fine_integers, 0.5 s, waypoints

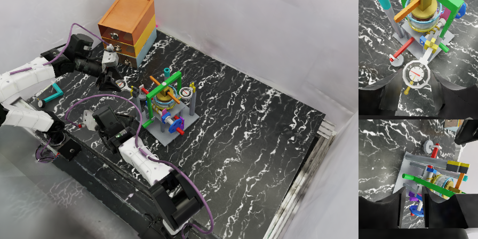R 170 57 187, 47 60 -65, 69 21 70, 30. L 273 177 209, 51 -71 -49, -81 -58 0, 48. Camera -167 -423 1105, 42 31 -85, 60 -80 1
16962,5708,18665,14261,23659,12712,2983,27273,17718,20852,21117,-10872,12328,4782

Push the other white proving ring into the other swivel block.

16951,5667,18628,14423,23524,12701,3034,27447,17132,20818,21172,-10848,12279,364
